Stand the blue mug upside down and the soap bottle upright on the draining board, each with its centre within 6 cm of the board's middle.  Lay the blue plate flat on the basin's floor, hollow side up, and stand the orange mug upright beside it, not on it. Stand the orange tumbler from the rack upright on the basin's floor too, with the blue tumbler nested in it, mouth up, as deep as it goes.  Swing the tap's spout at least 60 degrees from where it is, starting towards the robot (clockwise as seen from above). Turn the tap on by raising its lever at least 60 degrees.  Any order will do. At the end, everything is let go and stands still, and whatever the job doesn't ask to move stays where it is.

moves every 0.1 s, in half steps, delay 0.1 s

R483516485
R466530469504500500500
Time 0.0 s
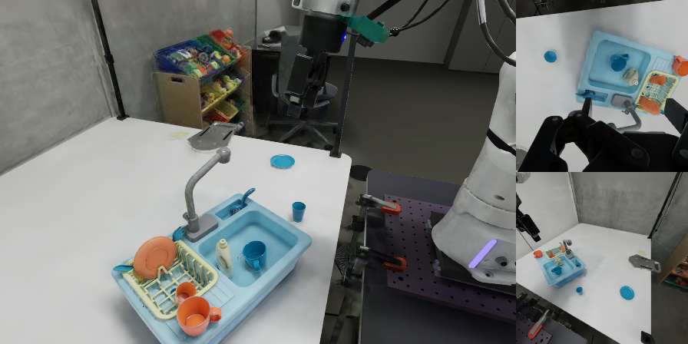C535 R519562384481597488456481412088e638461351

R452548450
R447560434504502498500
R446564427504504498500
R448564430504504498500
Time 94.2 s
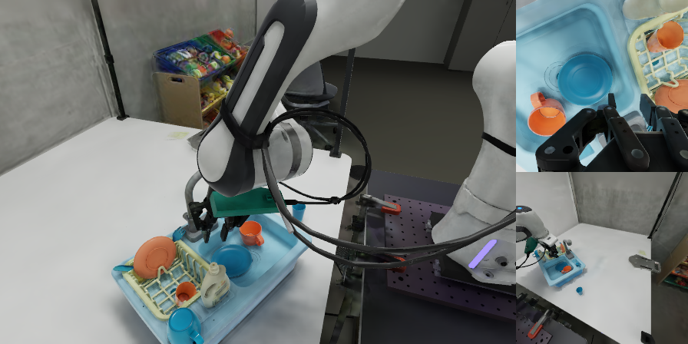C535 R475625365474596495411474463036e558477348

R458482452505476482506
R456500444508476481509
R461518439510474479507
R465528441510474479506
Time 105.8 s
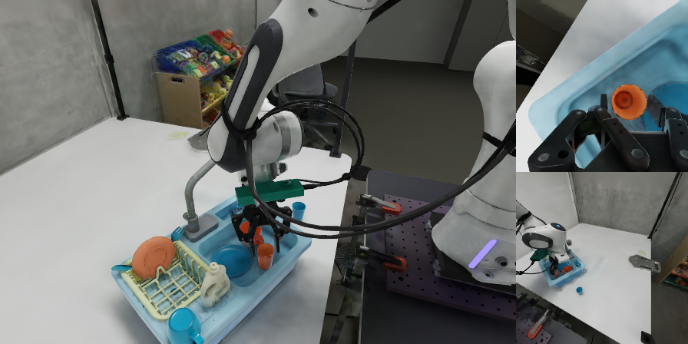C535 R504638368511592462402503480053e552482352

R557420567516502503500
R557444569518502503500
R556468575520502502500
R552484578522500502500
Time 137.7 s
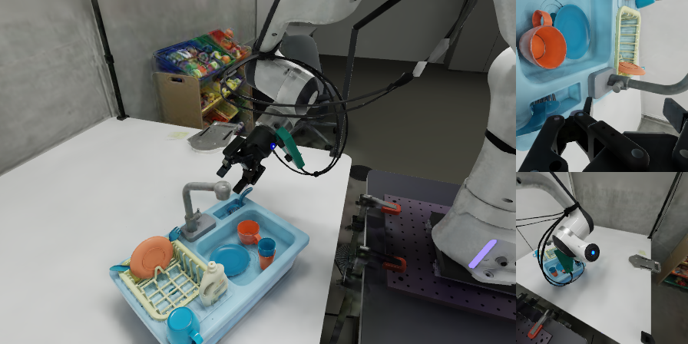C535 R478613395440552439463415462087e555481375

R495490510494500504500
R495490510
R495490508
R495490510
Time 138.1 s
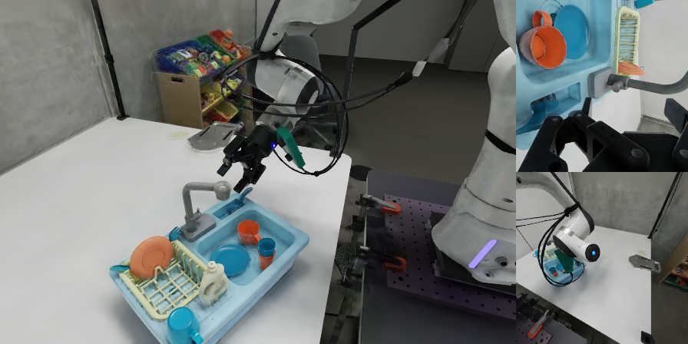C535 R479613395440552439464415463088e555481375

R495494510
R495498508
R496502504
R496506500
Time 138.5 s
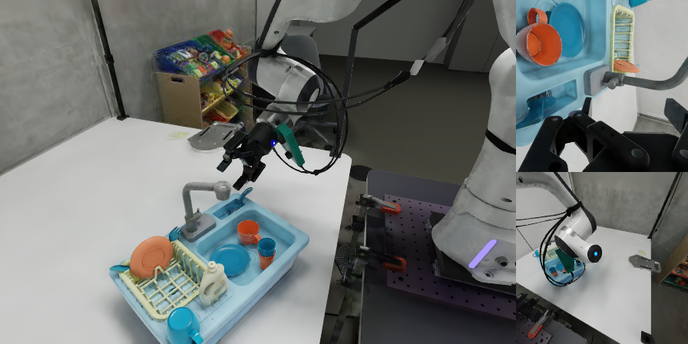C535 R478611396439550438465413465088e555481376

R498508498
R498510498
R498508498
R498506498
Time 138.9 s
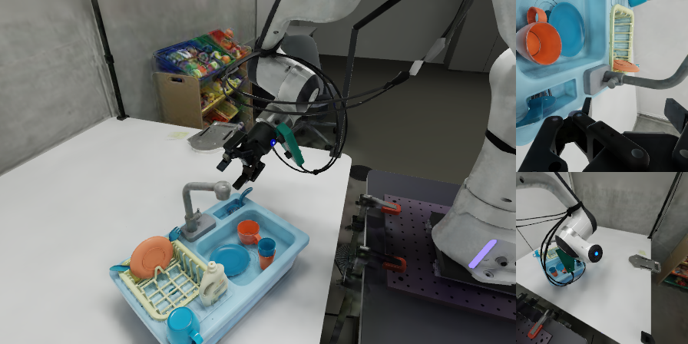C535 R478611397439549438465413465088e555481377

R498504498
hold
hold
hold
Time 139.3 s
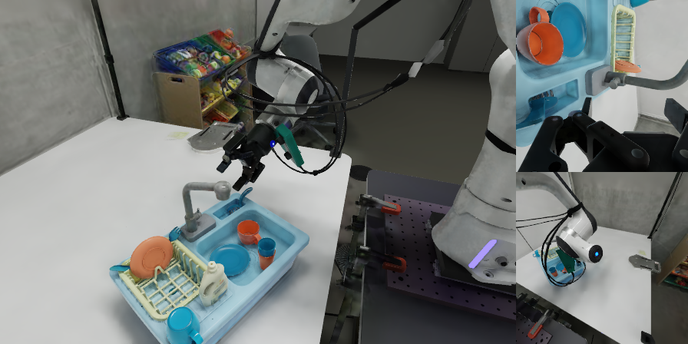C535 R478612397439550438465413465088e554482377

hold
hold
hold
hold
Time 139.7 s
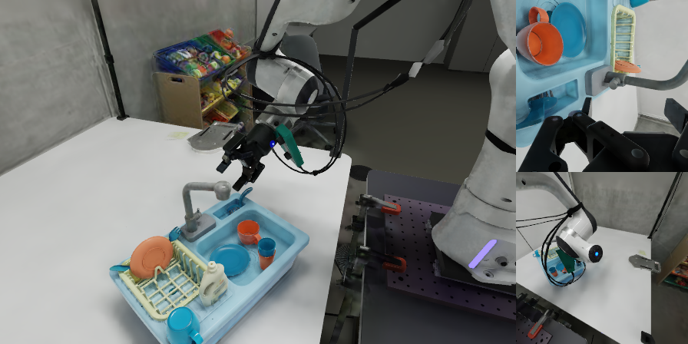C535 R478612396440550438465413465088e554482377

hold
hold
hold
hold
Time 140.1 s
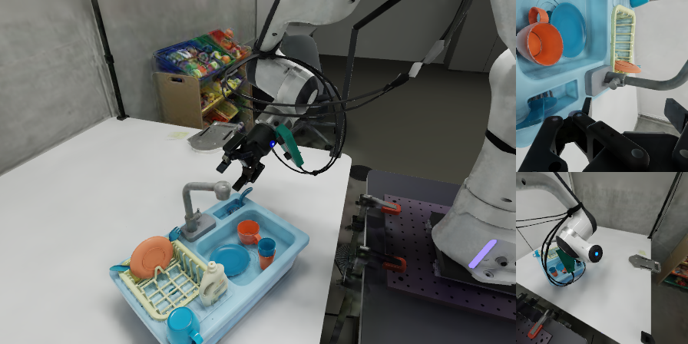C535 R478612396440550438465413465088e554482376

hold
hold
hold
hold
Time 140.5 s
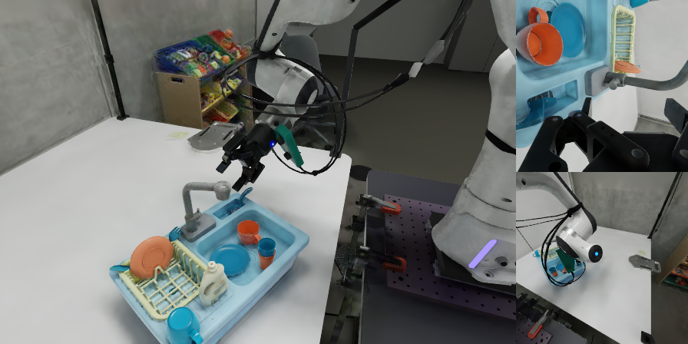C535 R478612396440550438465413465088e554482376

done
